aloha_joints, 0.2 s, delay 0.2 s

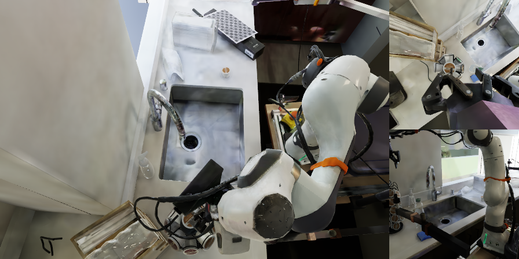R joints 11 13 39 -79 -30 91 -89, 525 358 435, 29 -22 -93, -67 -74 -3, 70. Camera 555 485 1162, -2 -45 -89, -100 3 0
[0.187, 0.234, 0.672, -1.385, -0.527, 1.595, -1.555, 0.79]

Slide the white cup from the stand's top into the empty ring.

[0.270, 0.414, 0.672, -1.181, -0.634, 1.552, -1.694, 0.78]
